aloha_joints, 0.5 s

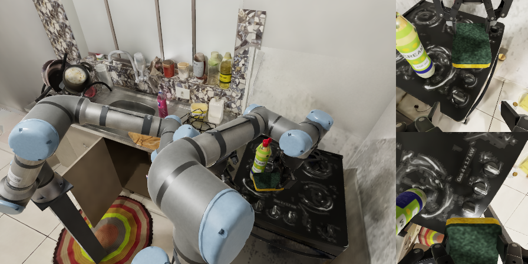R joints -101 -103 -88 -90 99 40, 499 -553 899, -15 19 -97, -79 -61 1, 66. L joints -145 -128 -69 -36 92 -3, 407 -427 908, 38 -47 -80, -78 -63 0, 88. Camera -116 -616 1628, 62 43 -66, 57 -82 0
[-2.526, -2.232, -1.202, -0.634, 1.610, -0.055, 1.00, -1.768, -1.796, -1.544, -1.563, 1.727, 0.694, 0.75]

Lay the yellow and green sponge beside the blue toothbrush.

[-2.530, -2.243, -1.175, -0.647, 1.606, -0.049, 1.00, -1.768, -1.796, -1.544, -1.563, 1.727, 0.694, 0.30]
